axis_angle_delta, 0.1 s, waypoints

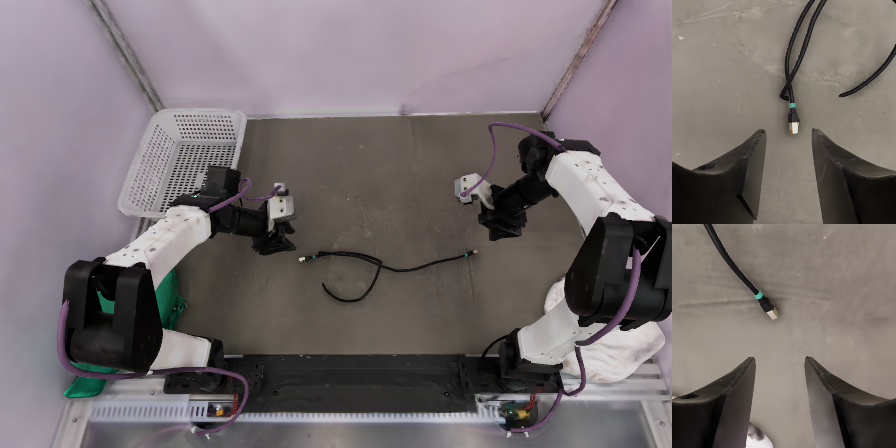R 294 -298 113, 3 40 -91, 99 -11 -1, 39. L 272 145 118, 11 -82 -55, -99 -12 -3, 35. Camera -112 20 855, 49 3 -87, 0 -100 -3

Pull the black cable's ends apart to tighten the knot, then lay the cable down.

right rotation: 0.36 0.92 0.16 0.5; gripper: 4.0
left position: -0.7 0.0 -0.8; rotation: 0.10 0.97 -0.21 2.8; gripper: 3.6
